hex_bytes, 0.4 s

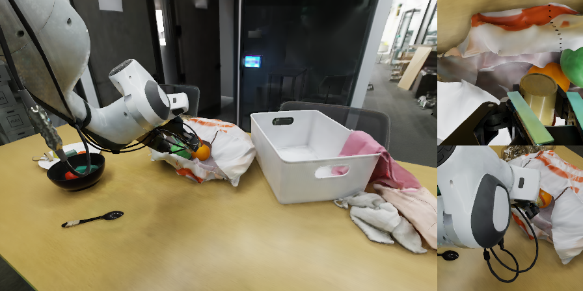R -105 350 667, 37 83 41, -74 -1 68, 40. Camera 455, -1 46 89, 100 3 0

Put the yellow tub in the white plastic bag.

8B27639A57FD7FE800FFD
